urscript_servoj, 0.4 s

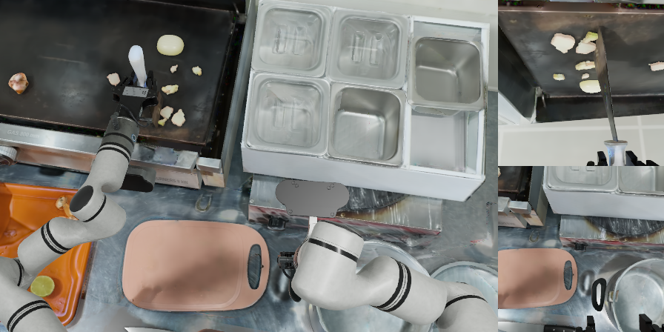R joints 129 50 -133 -69 -56 -116 250, 256 -73 418, 25 3 -97, 12 -99 0, 54. L joints -41 -66 97 107 155 66 -55, 588 294 377, 96 4 -26, -5 100 0, 26. Camera 2 -21 1329, 41 7 -91, 17 -99 0
servoj([2.2523, 0.8761, -2.3198, -1.2119, -0.9815, -2.0197, 4.3595]) # right
rq_move(38) # right
servoj([-0.7109, -1.1492, 1.6847, 1.8706, 2.6981, 1.1594, -0.9546]) # left
rq_move(151) # left

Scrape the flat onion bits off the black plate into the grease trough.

rq_move(34) # right
servoj([-0.7836, -1.1953, 1.7253, 1.8786, 2.7440, 1.2316, -0.9877]) # left
rq_move(255) # left
